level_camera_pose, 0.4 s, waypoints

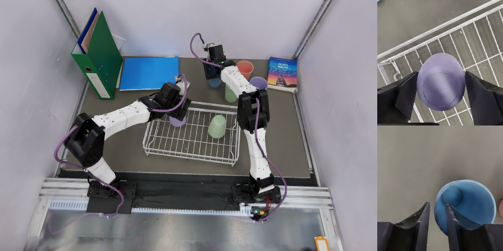R 105 874 764, -17 72 68, 96 -3 27, 23. L -51 843 531, 36 72 60, 85 1 -52, 68. Camera 970, 0 88 47, 100 0 0
R526719441483572568596497527023 L487711383536572560585501448068

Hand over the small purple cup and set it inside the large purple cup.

R526704441479569569597504526026 L486693382535574557585500448028
